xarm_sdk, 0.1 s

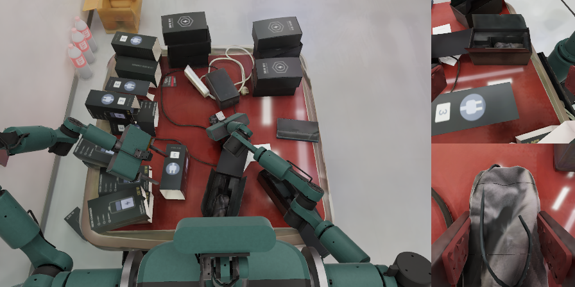R 646 -3 25, 56 32 -76, 49 -87 0, 39. L 359 186 247, -20 -74 -64, -96 27 0, 86. Camera -38 11 1183, 46 0 -89, -2 -100 -1
right.set_servo_cartesian([645.9, -3.2, 24.5, -179.7, -40.1, 29.1])
right.set_gripper_position(388)
left.set_servo_cartesian([359.4, 186.4, 247.2, -179.8, -50.1, -105.6])
left.set_gripper_position(846)

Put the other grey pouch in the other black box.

right.set_servo_cartesian([645.7, -2.6, 30.1, -179.6, -40.2, 29.1])
right.set_gripper_position(0)
left.set_servo_cartesian([359.5, 186.3, 247.3, -179.8, -50.1, -105.6])
left.set_gripper_position(848)
